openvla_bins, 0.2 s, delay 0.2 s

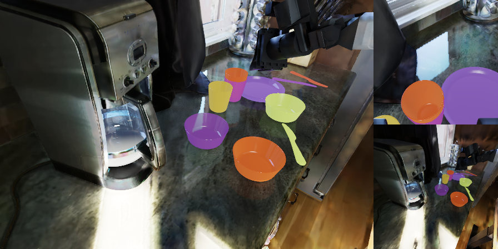R 207 -167 664, -22 -18 96, 97 1 22, 26. Camera 411, 2 -80 -60

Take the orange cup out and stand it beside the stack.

129 129 129 127 128 127 89
